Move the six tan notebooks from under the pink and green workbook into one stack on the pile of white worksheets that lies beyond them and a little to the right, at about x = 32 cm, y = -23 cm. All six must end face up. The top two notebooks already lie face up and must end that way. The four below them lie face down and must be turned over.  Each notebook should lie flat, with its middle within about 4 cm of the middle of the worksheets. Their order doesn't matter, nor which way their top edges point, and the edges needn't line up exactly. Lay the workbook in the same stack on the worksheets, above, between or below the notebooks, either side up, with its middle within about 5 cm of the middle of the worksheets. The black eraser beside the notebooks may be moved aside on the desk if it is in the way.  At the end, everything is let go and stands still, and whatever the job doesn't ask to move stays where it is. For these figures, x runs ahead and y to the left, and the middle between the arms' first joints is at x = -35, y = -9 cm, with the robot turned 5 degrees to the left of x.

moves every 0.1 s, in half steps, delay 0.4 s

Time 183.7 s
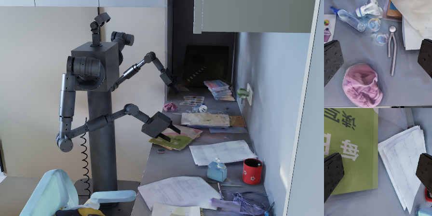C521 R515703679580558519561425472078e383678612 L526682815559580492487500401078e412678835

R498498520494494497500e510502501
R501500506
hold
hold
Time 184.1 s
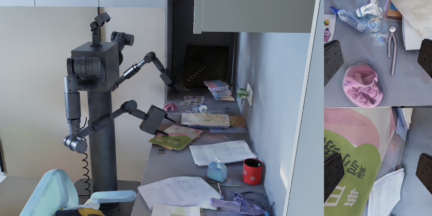C521 R511702701582550527548414514078e392681611 L526682815559580492487500401078e412678835

hold
R502512504
R505524506
R507524505500498498500
R500524502
R494526497
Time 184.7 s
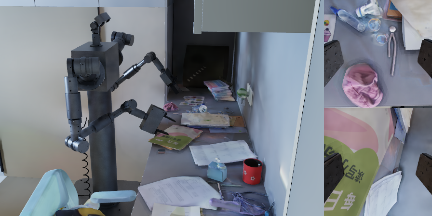C521 R511702703582550527547413516078e393681611 L526682815559580492487500401078e412678835

R492522497
R483512494
R475508491
R473508489
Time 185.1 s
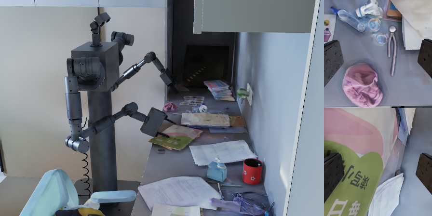C521 R512706704583548528546413516078e393681611 L526682815559580492487500401078e412678835

R475508489
R477508489
R479506490
R483508492
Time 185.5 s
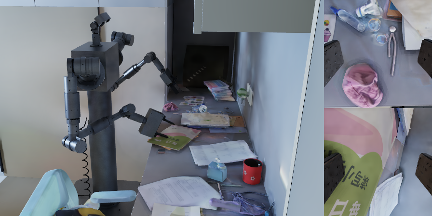C521 R509706703583547529544412515077e390680610 L526682815559580492487500401078e412678835

R489496495
R494482497
R496480496
R498476498
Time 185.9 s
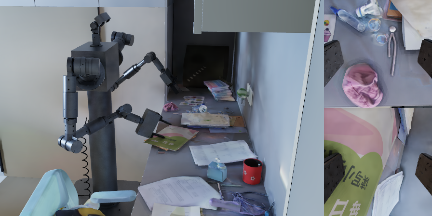C521 R505706702583547529544412515077e386679608 L526682815559580492487500401078e412678835

R498472500
R498478500
R500490500
hold
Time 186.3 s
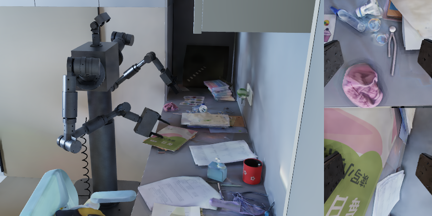C521 R503704701582549528546413516077e385679607 L526682815559580492487500401078e412678835

hold
hold
R499502494e495498494
R498502478501500494500e483492476
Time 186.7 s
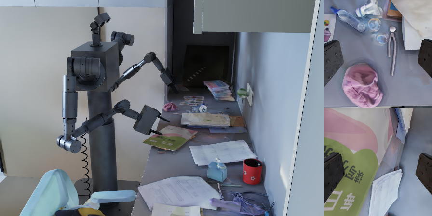C521 R503701700582549528546413516077e385679607 L526682815559580492487500401078e412678835

R492502461503498488500e468482451
R482504446502494486500e454470431
R467504441502488484500e443456418
R447504443502484484500e436444411
R430502453503480488500e436432411
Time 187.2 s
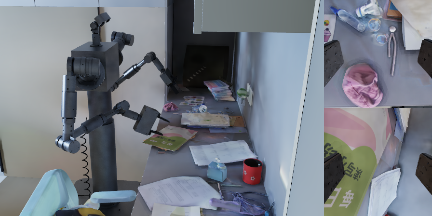C521 R503701697584546529543411515077e383677603 L526682815559580492487500401078e412678835

R416502465503474492500e441426418
R409502474504472496500e445422424
R412502484504476498500e457428438
R427502492504480500500e469444455
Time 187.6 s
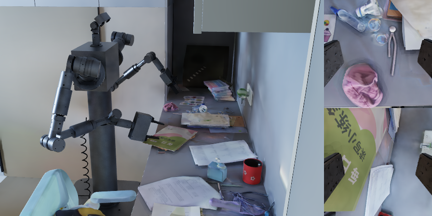C521 R494700686585535539531406516077e371668587 L526682815559580492487500401078e412678835

R453502495500486500500e483464474
R479500496e493484489
hold
hold
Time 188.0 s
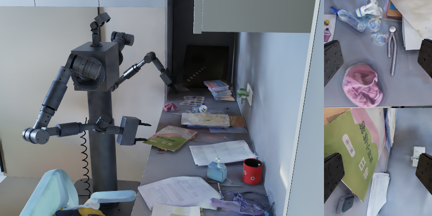C521 R476700682578530555524405517077e361654573 L526682815559580492487500401078e412678835

hold
hold
R498512498506498495500
R496522496509496489500
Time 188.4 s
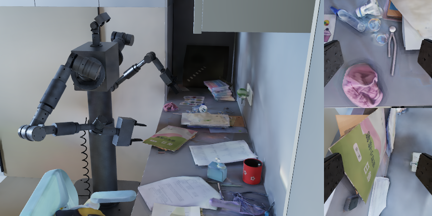C521 R472700682575530558524405518077e357649572 L526682815559580492487500401078e412678835

R495524492509496489500
R495522494513496489500
R491522495513496489500
R495526492511496489500
R502522502511496489491
R507524505511496489491
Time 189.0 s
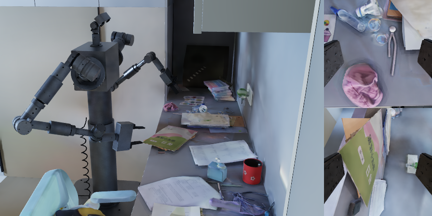C521 R471704681575521563516402514077e345648590 L526682815559580492487500401078e412678835

R509522509509496489500
R515514512507500493481
R520508516506500497481
R520506520504500496493
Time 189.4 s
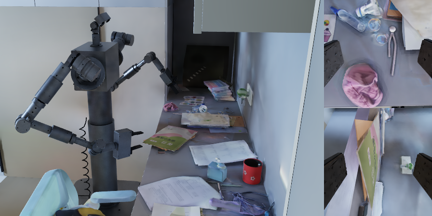C521 R469710681574509567507400506071e344651601 L526682815559580492487500401078e412678835

R520506520
R513502513
R504504504502500500482
R500508500502500500483
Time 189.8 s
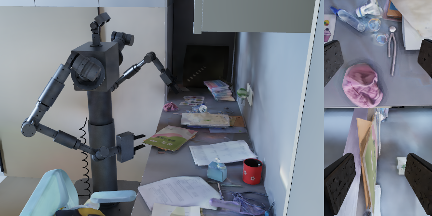C521 R473713683573502568502400501052e348656605 L526682815559580492487500401078e412678835

R500508500500500500477
R500508500500500500482
R500508500500500498477
R502508500500500498481
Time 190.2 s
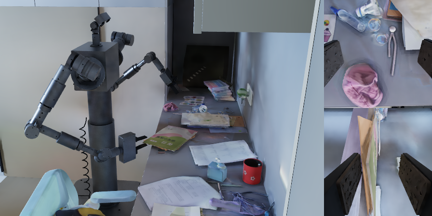C521 R475714685574501568501400500037e351659607 L526682815559580492487500401078e412678835

R500504500
R500500502
R500488500
R500476500
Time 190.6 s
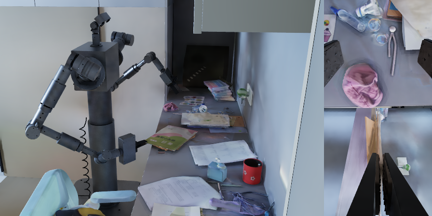C521 R475716685573500568500400500002e351660608 L526682815559580492487500401078e412678835

R500472500
R500474500
R500472500
R500472500
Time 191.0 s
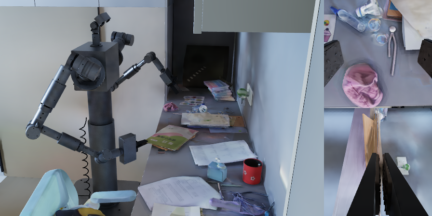C521 R476714685574500568500400500002e351660608 L526682815559580492487500401078e412678835

R498472500
R498480500
R500480500
R500474500
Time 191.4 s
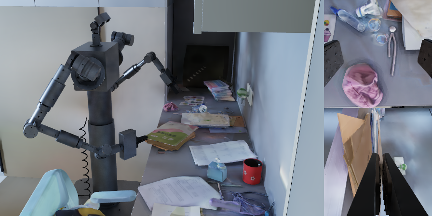C521 R476708686574500567500400500002e349658606 L526682815559580492487500401078e412678835

R500472500
R500474500
R498474500
R498470500
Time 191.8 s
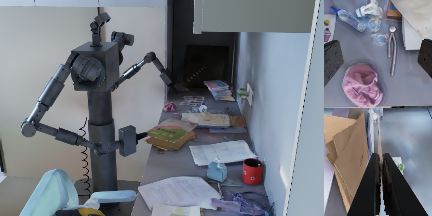C521 R476703686574500567500400500002e348656604 L526682815559580492487500401078e412678835

R500472500
R500478500
R500492500
hold
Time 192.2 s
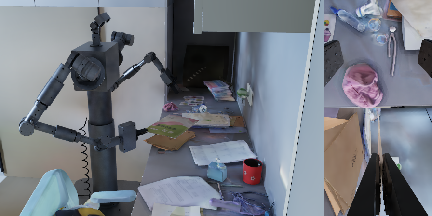C521 R476697685574500567500400500002e346654602 L526682815559580492487500401078e412678835

hold
hold
R518500498498504500498e505506508
R567504489494518501498e518526532
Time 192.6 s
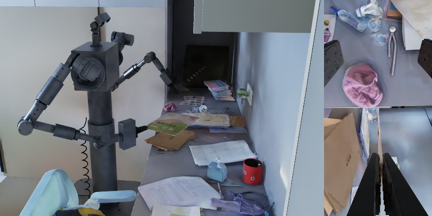C521 R476694685574500567500400500002e346653601 L526682815559580492487500401078e412678835

R622506476492534499498e534546567
R663498462492546501498e551560595
R677488448494554505498e563558616
R664484438497556508498e570548623
R638482438501554512498e570532621
R607484448503548512498e563518612
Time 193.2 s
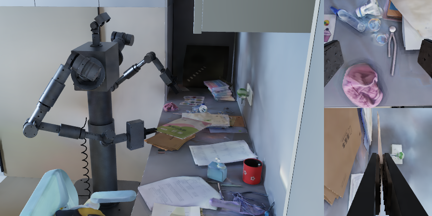C521 R494696681585504553502400505002e351659610 L526682815559580492487500401078e412678835

R570490464505538511498e547502599
R536496482507522509498e526498557
R513494494502508502498e510498521
hold
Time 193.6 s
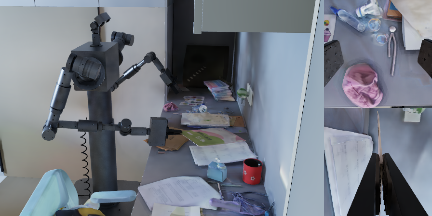C521 R526693668598511515511401505002e364668632 L526682815559580492487500401078e412678835

hold
hold
hold
hold
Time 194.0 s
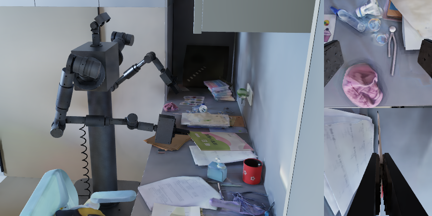C521 R534692663599516501516401499002e370668644 L526682815559580492487500401078e412678835

hold
R500510500498500504498
R500520500499500508498
R502522502500498516518
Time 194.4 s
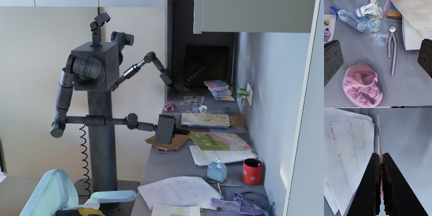C521 R534692663599516501516401500002e370669644 L526682815559580492487500401078e412678835

R504522500501498524518e554544389
R510520499499500526527
R512520501499500526519
R513522505501500526524
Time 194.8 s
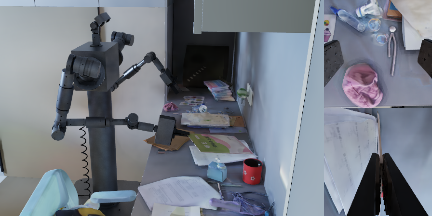C521 R534695663598521501521402500007e372671638 L526682815559580492487500401078e412678835

R512524503501500526519
R510512501502500516505
R510512499502500514519
R512522501500500520519
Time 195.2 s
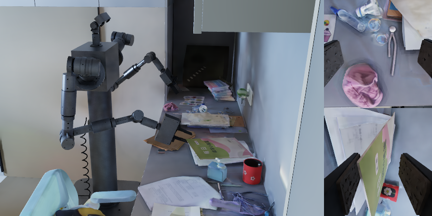C521 R535700664592540501540408501046e383678623 L526682815559580492487500401078e412678835

R512516501500500516505
R494504501501500506500
R478500500
R476500499
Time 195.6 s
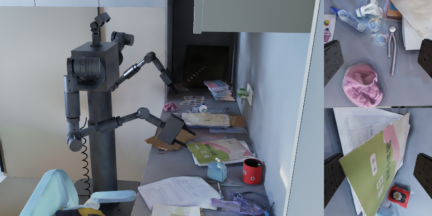C521 R537705664585553501553415501075e392680622 L526682815559580492487500401078e412678835

R478502498
R486502500
R486496498
R480488498
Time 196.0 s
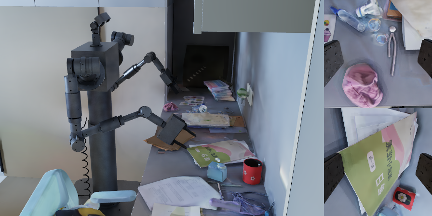C521 R536706664582557501557418501077e394681622 L526682815559580492487500401078e412678835

R476488499
R482484500
R486478500
R488474499
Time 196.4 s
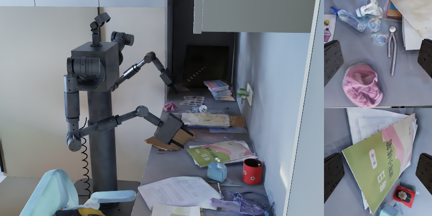C521 R532704664582557501556417501077e390680622 L526682815559580492487500401078e412678835

R488476499
R494488499
hold
hold
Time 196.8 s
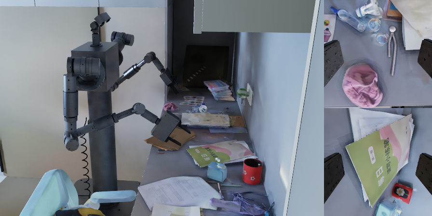C521 R529700664583556501556417501077e387679622 L526682815559580492487500401078e412678835

hold
R502508554500490498500e509502505
R497522675503466492500e530508515
R481528760504446485500e544510519
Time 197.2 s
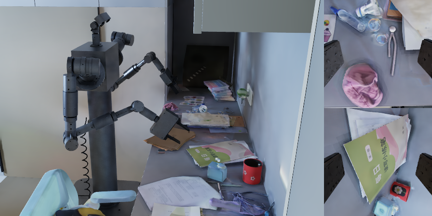C521 R528698664583556501556417501077e387679622 L526682815559580492487500401078e412678835

R469522713503456488500e536508516
R482508593499482494500e517504508
R496500517
hold
hold
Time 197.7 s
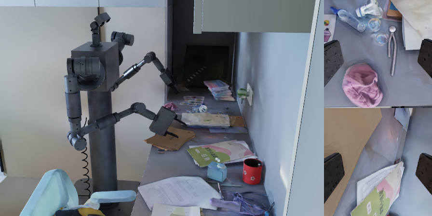C521 R524703700583551524550414514077e392681625 L526682815559580492487500401078e412678835

hold
R498510500
R496520500502498500500
R496516500
R494516499
R492516499
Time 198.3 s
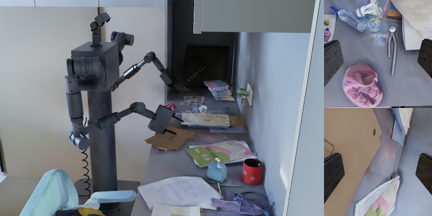C521 R523704707582550527547413516077e394681626 L526682815559580492487500401078e412678835

R492516499
R494510499
R492506499
R488504497
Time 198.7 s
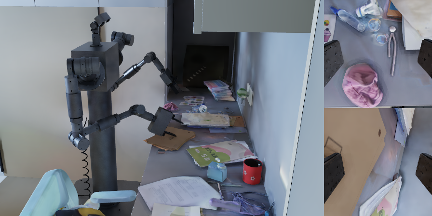C521 R522706707582549529546413516077e393681624 L526682815559580492487500401078e412678835

R488504497
R488506497
R490504497
R490504497
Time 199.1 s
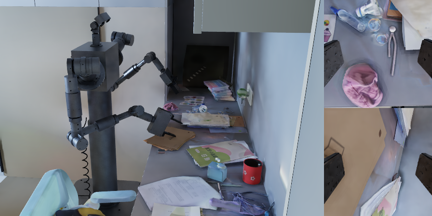C521 R521707708583548529545412516077e391681624 L526682815559580492487500401078e412678835

R490504499
R492504499
R492504497
R492504497
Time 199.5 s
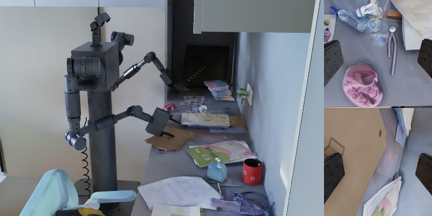C521 R519707707583548529545412516077e389680624 L526682815559580492487500401078e412678835

R492504497
R492504499
R492504499
R492504497
